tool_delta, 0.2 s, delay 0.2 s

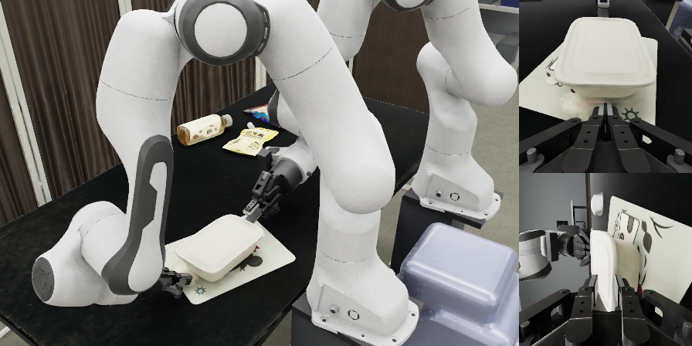R -20 714 978, -60 27 -75, 17 96 21, 21. L -162 757 803, 55 57 61, 76 -3 -65, 1. Camera 781, 0 53 85, 100 0 0

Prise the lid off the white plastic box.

R501512510498501499479 L509497502504499502499
